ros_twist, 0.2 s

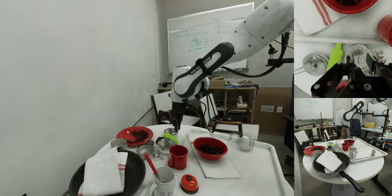R 722 -171 134, 8 2 -100, -6 100 2, 30. Camera 456 480 497, 56 -79 -24, -83 -56 -7

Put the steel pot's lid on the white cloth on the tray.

twist: {linear: {x: 0.068, y: 0.043, z: -0.027}, angular: {x: 0.01, y: 0.02, z: 0.00}}
gripper: {position: 0.030}
